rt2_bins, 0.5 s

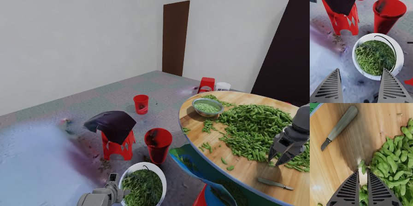R 463 -609 19, 7 -8 -99, 91 42 3, 24. L 435 249 -223, 50 4 -87, 0 -100 -4, 118. Base. Camera 44 25 624, 87 0 -50, 0 -100 -1

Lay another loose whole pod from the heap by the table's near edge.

0 129 128 126 128 127 127 202 128 128 128 128 128 128 3 128 128 128
